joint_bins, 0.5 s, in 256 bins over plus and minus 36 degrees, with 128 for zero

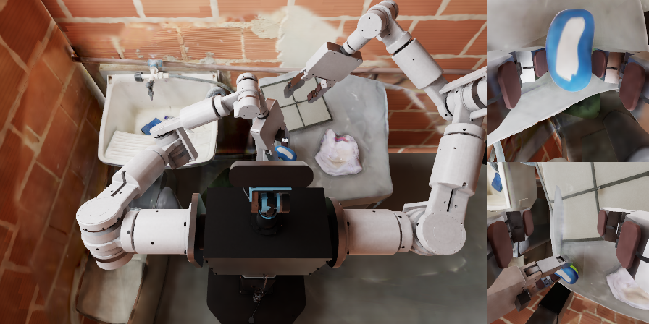R joints 16 69 12 -64 -71 -91 -136, 612 -169 194, 9 41 -91, 6 -91 -40, 101. L joints -152 -107 156 -83 -59 96 29, 426 -106 43, -3 -34 -94, -89 44 -14, 62. Camera -199 45 1152, 47 1 -88, 0 -100 -1

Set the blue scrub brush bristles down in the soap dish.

128 128 128 128 128 128 128 255 125 117 110 131 133 146 130 152
